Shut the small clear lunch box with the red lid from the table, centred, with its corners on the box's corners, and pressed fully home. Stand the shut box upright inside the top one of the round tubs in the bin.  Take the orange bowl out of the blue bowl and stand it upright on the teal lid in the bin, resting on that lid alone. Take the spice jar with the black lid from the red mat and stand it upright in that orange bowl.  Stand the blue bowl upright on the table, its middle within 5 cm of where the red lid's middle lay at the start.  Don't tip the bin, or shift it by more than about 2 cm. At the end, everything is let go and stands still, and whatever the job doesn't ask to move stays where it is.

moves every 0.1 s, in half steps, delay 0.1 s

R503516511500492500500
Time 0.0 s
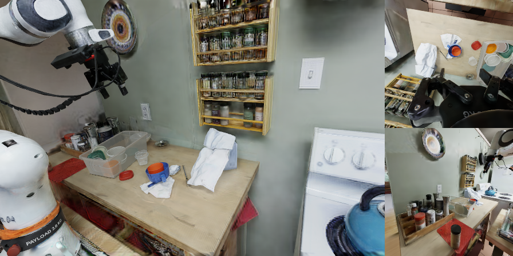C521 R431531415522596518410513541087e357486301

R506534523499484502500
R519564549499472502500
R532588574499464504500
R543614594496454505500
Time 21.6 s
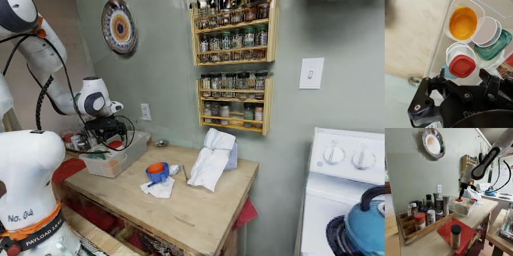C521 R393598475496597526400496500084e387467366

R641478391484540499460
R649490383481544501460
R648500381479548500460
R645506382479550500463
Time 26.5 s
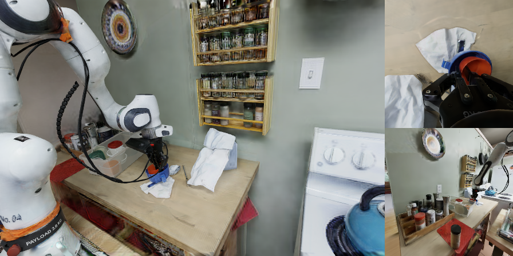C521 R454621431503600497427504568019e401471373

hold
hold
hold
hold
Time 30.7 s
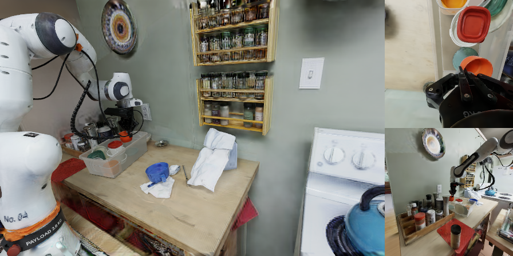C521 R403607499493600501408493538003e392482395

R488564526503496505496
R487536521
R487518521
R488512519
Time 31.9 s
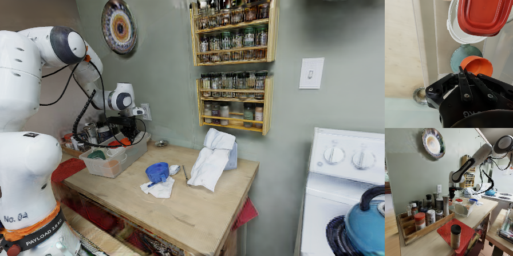C521 R401615503491600502407491536003e392487402

R499496498
R499496498
R499498496
R499498496
R499498496
R499498496
R499498496
R499508498
R498520499498498501496
R498530499
R498538499
R499538502
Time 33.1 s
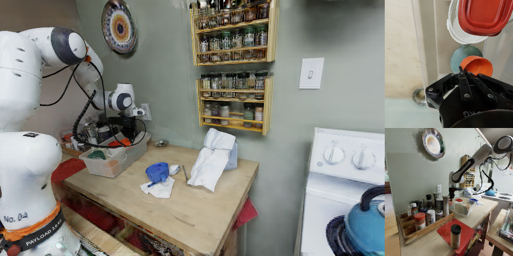C521 R401617502491600502407491535003e393488403

R500534506
R502524507
R502516509
R502508509500500500524
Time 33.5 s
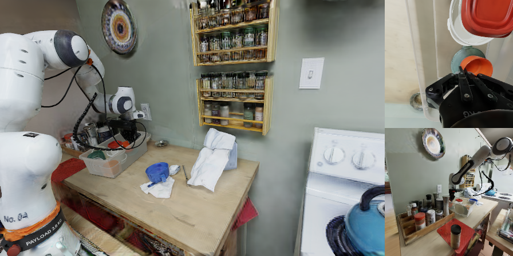C521 R401621502491600501407491535003e393489404

R502506509500500500524
R502506509500500500523
R502506509500500500514
R500508506500500500505
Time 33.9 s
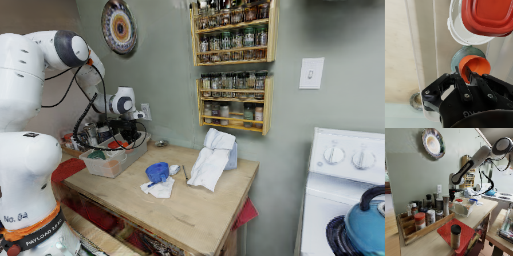C521 R401621502491600501407491535028e393489404

R501506504
R501506502
hold
hold
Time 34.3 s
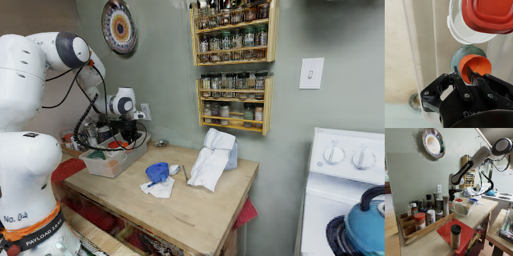C521 R401622503490600501407491535027e393490405

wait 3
R501476498
R501456498
R489412488
R476374474498498499500
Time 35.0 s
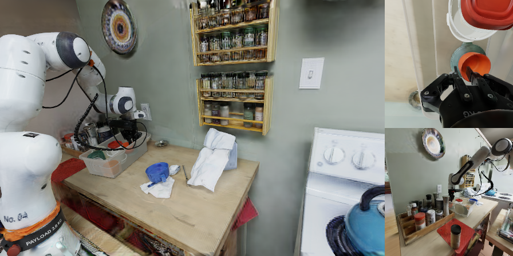C521 R401619505491600503407490535027e392488403

R444348448496496499500
R416338423495494496500
R388354400493494494540
R371374385494494492540
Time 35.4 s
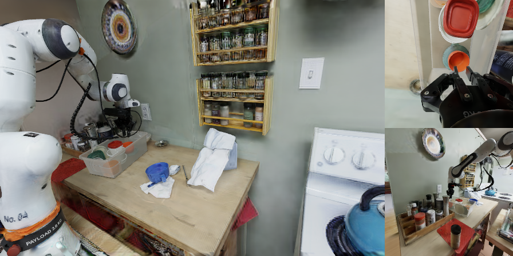C521 R391598503488599504406488531030e389480394

R361400378495492490540
R359418377493492488540
R358438381493492488540
R356452389496492486531
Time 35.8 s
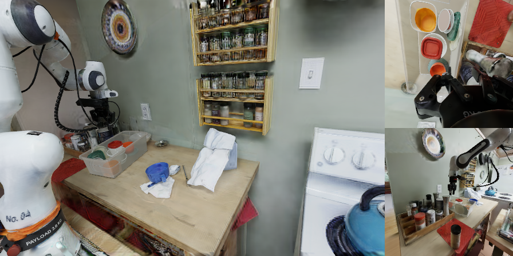C521 R366584490490599502403489524065e383472380

R355468397496492486522
R353480404496492486513
R353494413496492486500
R354506423498492487500
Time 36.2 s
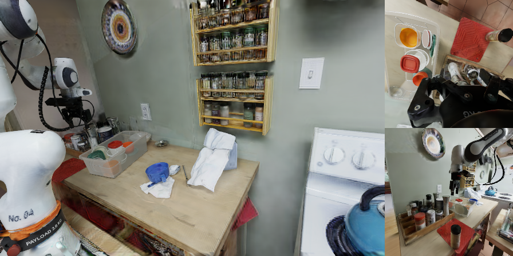C521 R338580479492600501402492516087e378470373

R355520434498494487500
R354534444498494487500
R355554461500494487500
R354568480499494489500
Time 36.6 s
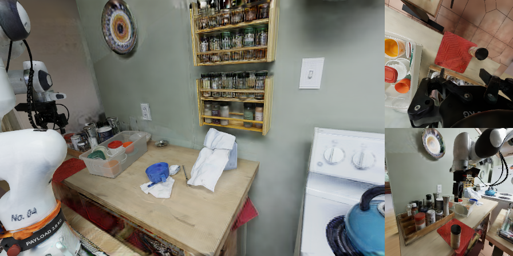C521 R314583468495600500401495510087e373471374

R374580496500496492500
R396588507500498492500
R437584515502498492500
R466576517502500492500
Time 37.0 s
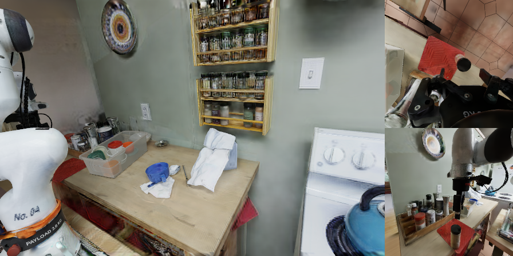C521 R296594465497600499400497505087e367476383

R487550515504502495500
R499526512504504495500
R503508509504504493500
R506498508504504493500
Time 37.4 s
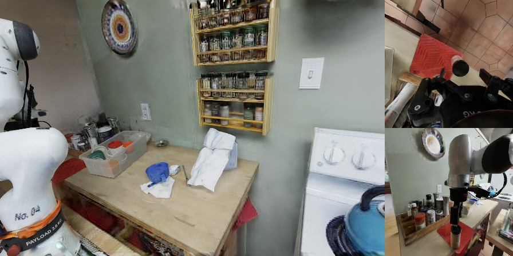C521 R294601467497600498400497504087e364480388

R507498506504504493500
R508500502504504493500
R506502500502504494500
R505502497
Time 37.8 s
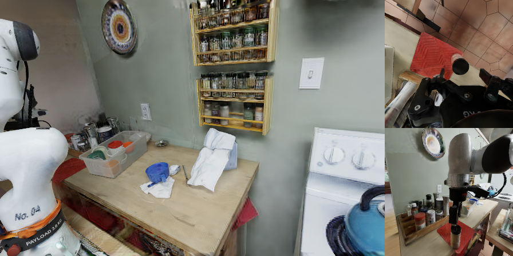C521 R294601468498600500400498505087e364480388

R505502497
R506500500
R504500499
R505500497
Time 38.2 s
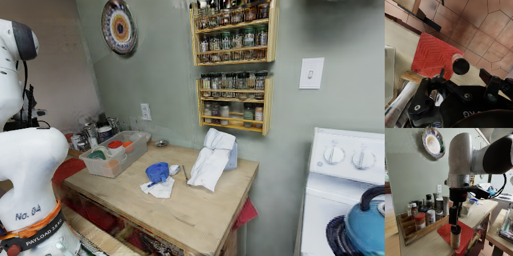C521 R294601468499600500400499506087e364480388

hold
hold
hold
hold
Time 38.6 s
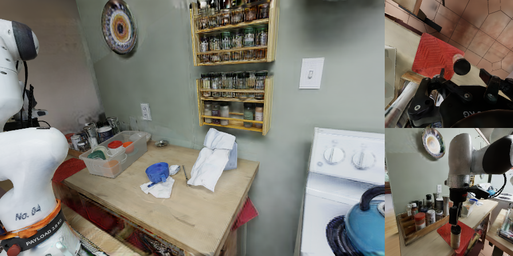C521 R295601467500600500400500506087e364480388

hold
R493514502
R489530503
R488546505
R489560507
R491560510
R490556514
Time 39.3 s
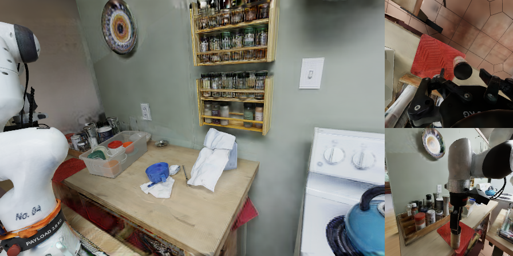C521 R295607466502600498400502505087e362482391

R488546513505500504500
R488536513505500504500
R488522513505500504500
R488512511505502506500
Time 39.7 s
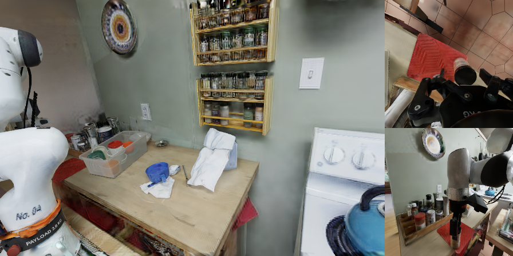C521 R295613466502600498400502504087e361484393

R490508512505502506500
R490506512505502506500
R491506510505502506500
R491506510505502506500
R494506507
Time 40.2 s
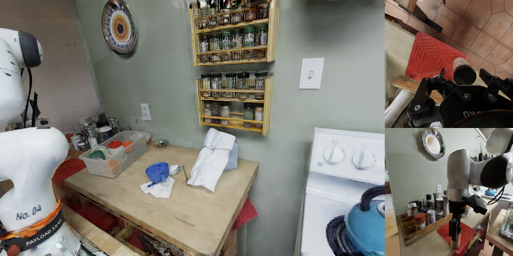C521 R294613468501600499400501505087e361485394

R497506503
hold
hold
hold
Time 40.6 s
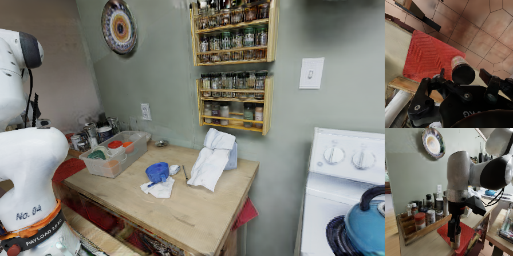C521 R293614468500600500400500506087e361485394

R503498497
R503498497
R503498497
R502498499
R502496499
R501496498
R501496498
R501496498501500498460
R501496498501500498460
R501496498501500498460
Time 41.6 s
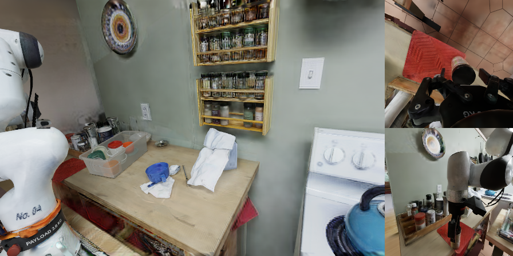C521 R293614468500600500400500506075e361485394

R501496498501498498460
R502496499500498500460
R502496499500500500460
R502498499500500500460
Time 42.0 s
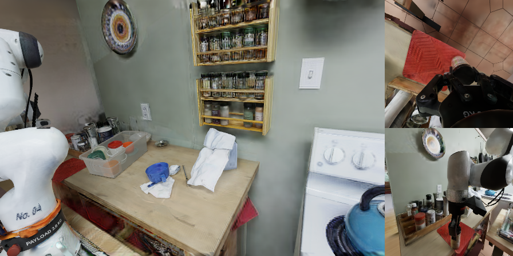C521 R293614468500600500400500505049e361485394

R502498499500500500460
R502498499500500500460
hold
hold
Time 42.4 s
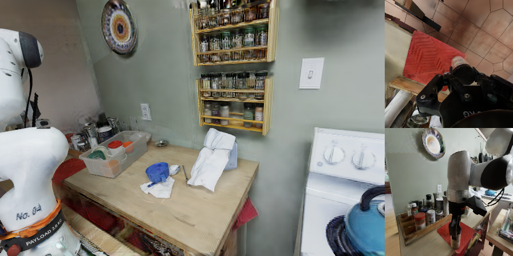C521 R293614468500600500400500505049e361485394

hold
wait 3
R499480502
R502462501
R526438495
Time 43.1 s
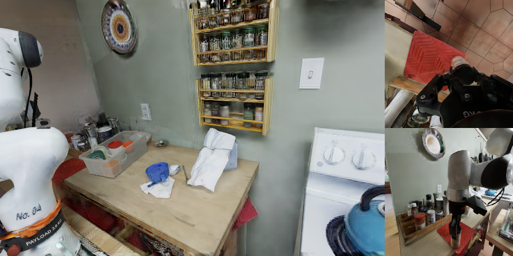C521 R293613468500600501400500505049e361484393

R554424487
R599412477
R631406472494498500490
R656406473494496500490
